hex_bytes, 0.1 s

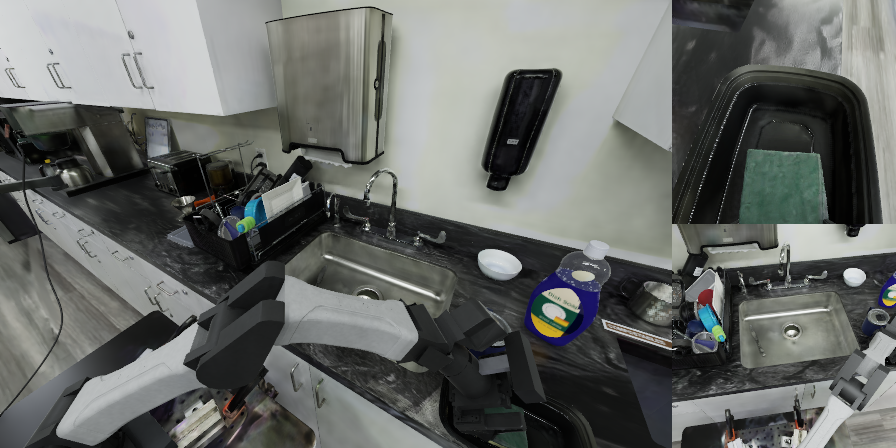R 247 536 208, 68 69 -26, -36 0 -93, 61. Camera 721, -1 52 85, 100 3 0

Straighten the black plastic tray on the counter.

7E78038107FD7F97FE417
